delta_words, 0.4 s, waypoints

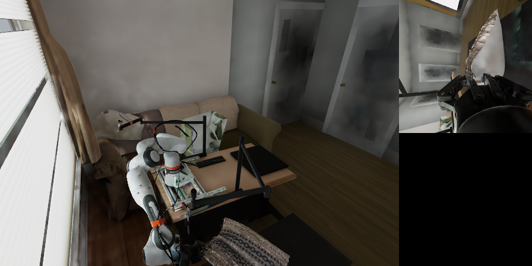R 50 1088 724, 92 28 27, -22 95 -23, 30. Camera 1362, 0 46 89, 100 0 0

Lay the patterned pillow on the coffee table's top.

R right 3 down 15 near 19 tipaway 3 cw 4 tipright 1 close 30
